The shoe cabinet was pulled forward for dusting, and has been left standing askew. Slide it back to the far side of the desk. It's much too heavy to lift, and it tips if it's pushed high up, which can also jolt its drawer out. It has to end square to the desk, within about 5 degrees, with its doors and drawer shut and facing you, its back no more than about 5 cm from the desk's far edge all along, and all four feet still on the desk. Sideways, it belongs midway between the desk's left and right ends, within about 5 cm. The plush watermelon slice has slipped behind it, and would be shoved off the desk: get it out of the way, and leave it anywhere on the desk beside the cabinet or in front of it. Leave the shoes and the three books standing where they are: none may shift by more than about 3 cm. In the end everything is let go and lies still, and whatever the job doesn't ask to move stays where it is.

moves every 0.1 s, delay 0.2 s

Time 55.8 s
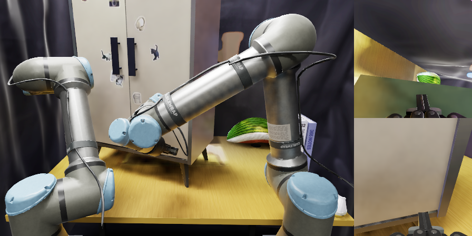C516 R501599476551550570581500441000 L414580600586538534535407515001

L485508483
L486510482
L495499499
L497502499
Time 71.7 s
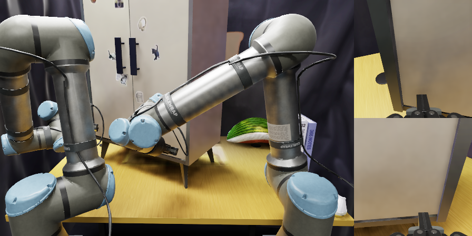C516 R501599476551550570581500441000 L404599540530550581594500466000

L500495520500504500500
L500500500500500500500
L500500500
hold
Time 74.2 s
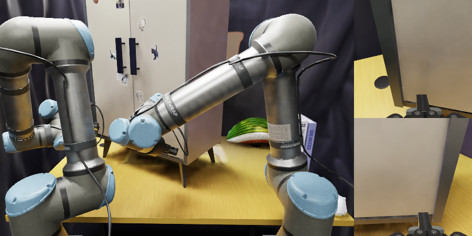C516 R501599476551550570581500441000 L405599545533550580592500462000

L500500500500500500500
L500500500
L501503497
L500502496
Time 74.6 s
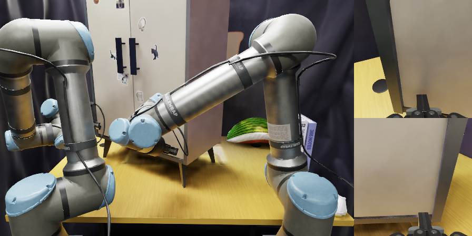C516 R501599476551550570581500441000 L405599546534550580592500461000

hold
hold
hold
hold
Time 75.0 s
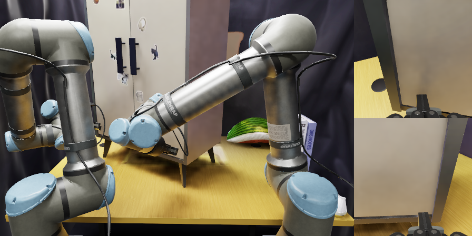C516 R501599476551550570581500441000 L405600546534550580592500461000

L500499504
L500497508
L501495515500502499500
L501495519500504499500
L502494522500505499500
L500500500500500500500
L500500500
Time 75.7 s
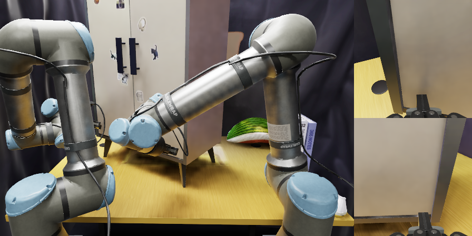C516 R501599476551550570581500441000 L405599548534551579592500461000

L500505478500497501500
L502504482
L499500497
hold
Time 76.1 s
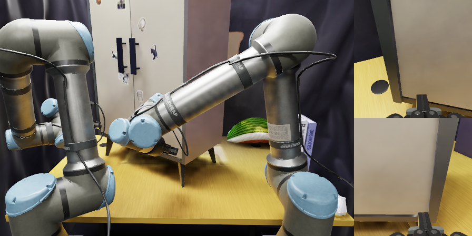C516 R501599476551550570581500441000 L405599547534551579592500460000

hold
L503501509500501499500
L507503517501503499500
L507502520501504499500
L504500514500503500500
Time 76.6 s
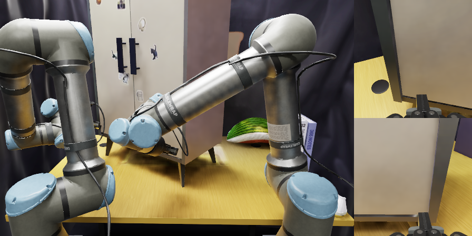C516 R501599476551550570581500441000 L405599548535550579592500460000

L501496515500503500500
L501495519500504500500
L502494522500504500500
L500500500500500500500
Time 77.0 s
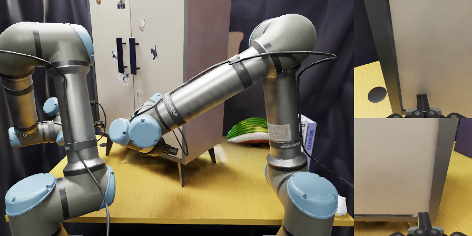C516 R501599476551550570581500441000 L406599554538550578590499456000

L500500500
L500501498
L500502495
hold
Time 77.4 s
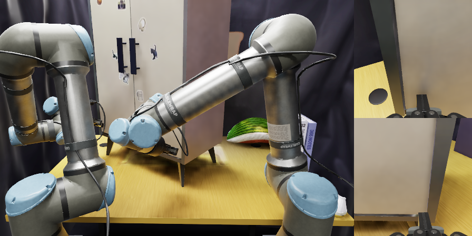C516 R501599476551550570581500441000 L406599554539550578590499456000

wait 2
L502499503
L504499505
L504497512500502501500
L503497517500503500500
L500500500500500500500
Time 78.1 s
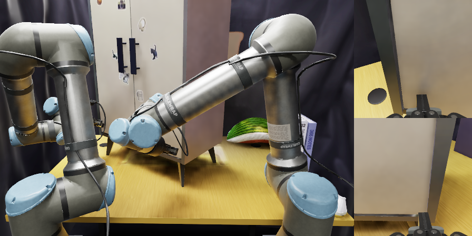C516 R501599476551550570581500441000 L407599555539550577590500456000

L500500500
hold
L500503497
hold
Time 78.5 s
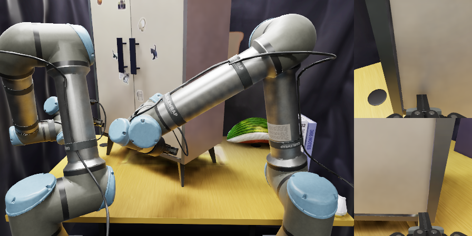C516 R501599476551550570581500441000 L407599554539550578590500456000

hold
L500501501
L501501502
L502500507500501500500
L502498511500502500500
L501497515500503500500
L500500500500500500500
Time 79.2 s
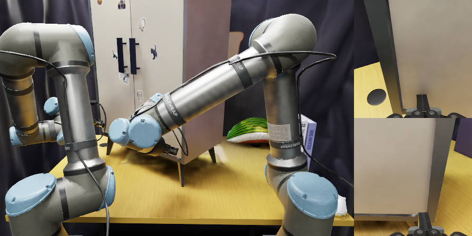C516 R501599476551550570581500441000 L407599555539550577589500455000

L500500500
L501504486
L503502490
L500501496
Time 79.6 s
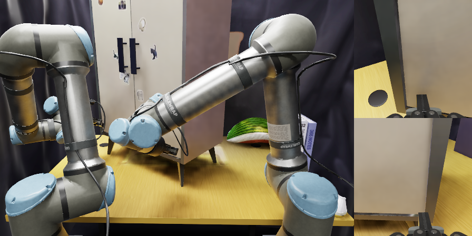C516 R501599476551550570581500441000 L407599555539550577589500455000

hold
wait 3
R499501508500510500500 L489498495
R497503517500520500500 L479497491
R495504524500528500500 L471496487
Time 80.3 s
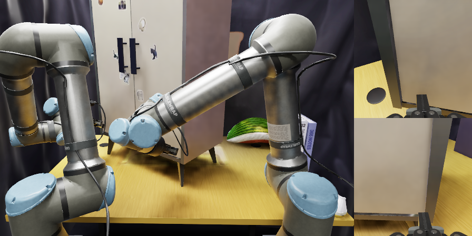C516 R501599476552550569580500440000 L406600553539550577589500455000

R496505524500528499500 L472497487
R506500517500516499500 L482498492
R517496510500504500500 L493499497
R525492505500496500500
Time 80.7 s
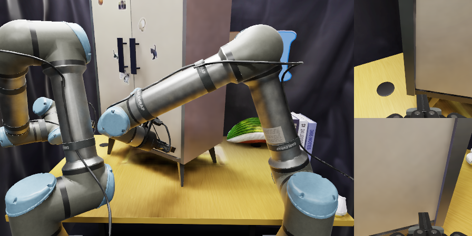C516 R499600483570550551559500419000 L397598549539550577589500455000

R527491508501496499500
R500500500500500500500
R500500500
R485505497
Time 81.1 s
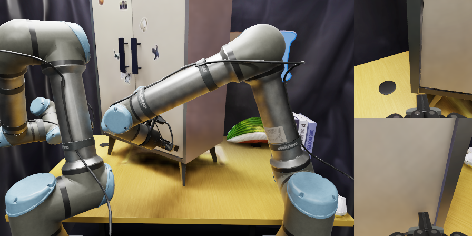C516 R504599485570550551559500420000 L396598549539550577589500455000

R492502500
R496502499
hold
hold
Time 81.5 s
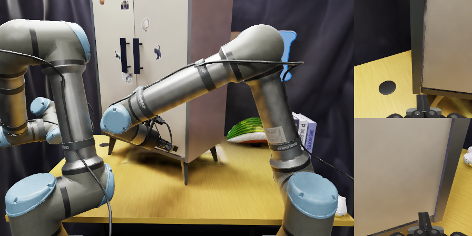C516 R502600484570551551559500419000 L397598549539550577589500455000

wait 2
R503501505
R506502511501500499500
R516499513501498499500
R522495510501497499500
R527491507500495500500
R500500500500500500500
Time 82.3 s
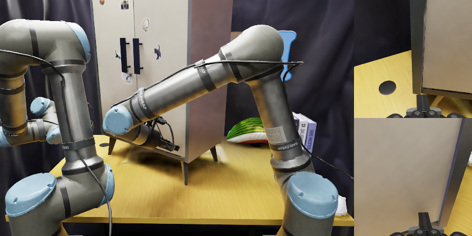C516 R505600487569550552560500420000 L397598549539550577589500455000

R500500500
R485506497
hold
hold
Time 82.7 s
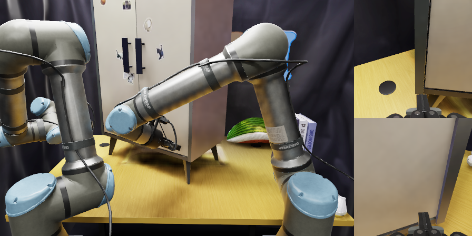C516 R505601487569550552560500420000 L397598549539550577589500455000

hold
R503500504
R505501507500499499500
R514498509500497499500
R522494508500496499500
R527491508500495500500
